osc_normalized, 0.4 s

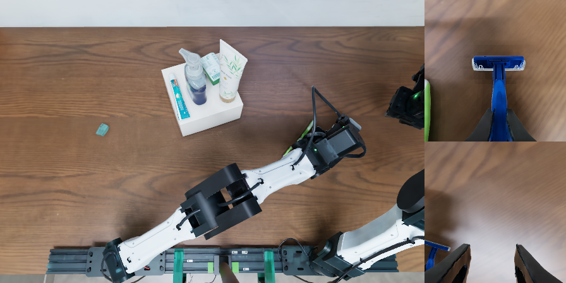R 359 -455 132, 16 -8 -98, -48 -88 0, 31. L 324 -315 36, 49 -51 -71, -72 -69 1, 10. Camera 65 33 788, 32 0 -95, 0 -100 0

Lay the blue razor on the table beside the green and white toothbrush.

[0.000, 0.000, 0.000, 0.000, 0.000, 0.000, 0.32, 0.004, -0.003, -0.055, 0.002, -0.003, 0.006, 0.94]
